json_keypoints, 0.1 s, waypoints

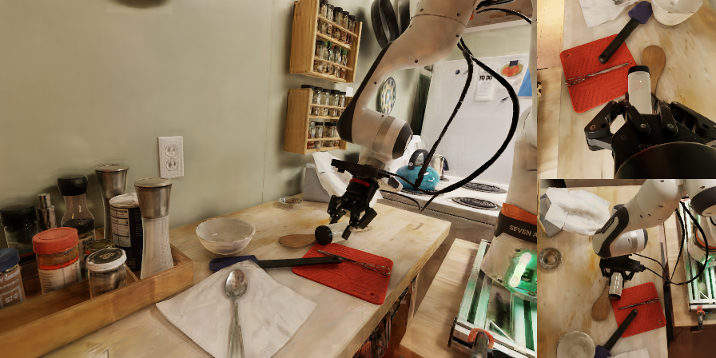R 363 139 27, 12 57 -81, 98 -21 -1, 48. Camera 64 762 323, 65 -72 -23, -73 -68 5
{"arm": {"points": [349.2, 70.2, 124.5, 330.1, 146.0, 27.3, 396.7, 131.7, 26.9]}}

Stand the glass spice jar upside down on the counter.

{"arm": {"points": [350.0, 71.0, 124.3, 350.7, 142.5, 26.9, 377.4, 136.9, 26.8]}}
